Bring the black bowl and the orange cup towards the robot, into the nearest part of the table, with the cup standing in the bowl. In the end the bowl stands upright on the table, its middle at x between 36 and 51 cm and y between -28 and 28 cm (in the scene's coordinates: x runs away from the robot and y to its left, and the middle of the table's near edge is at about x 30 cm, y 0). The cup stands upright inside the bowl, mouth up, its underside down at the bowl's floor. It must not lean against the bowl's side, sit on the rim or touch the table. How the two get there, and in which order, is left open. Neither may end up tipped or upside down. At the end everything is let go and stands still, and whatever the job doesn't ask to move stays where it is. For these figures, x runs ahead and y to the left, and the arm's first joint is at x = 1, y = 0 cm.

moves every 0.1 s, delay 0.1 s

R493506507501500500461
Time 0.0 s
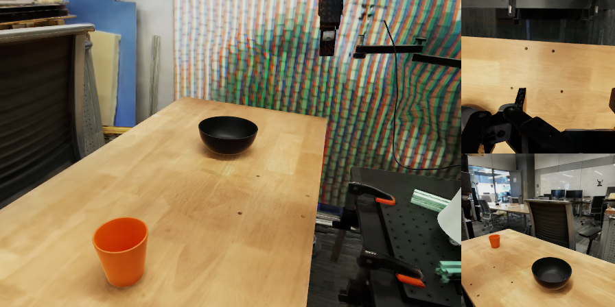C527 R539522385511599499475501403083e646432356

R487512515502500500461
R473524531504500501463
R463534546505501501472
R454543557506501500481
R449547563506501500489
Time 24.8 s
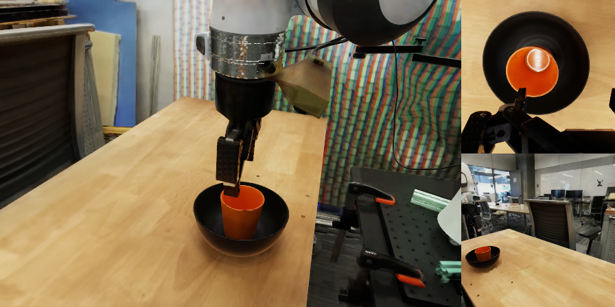C527 R505564352503599513472513405083e600431360

R500502500
R500502500
R500502500
R500502500
R500502500
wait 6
R498500499
R498500499
R498500499
R498500500
hold
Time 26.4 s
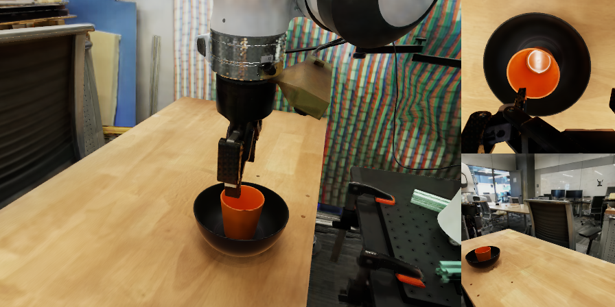C527 R505564353504599513472513405083e599431360

hold
hold
hold
hold
hold
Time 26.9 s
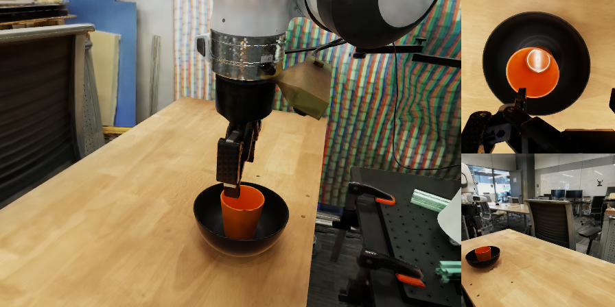C527 R505564353503599512472513405083e599431360

done
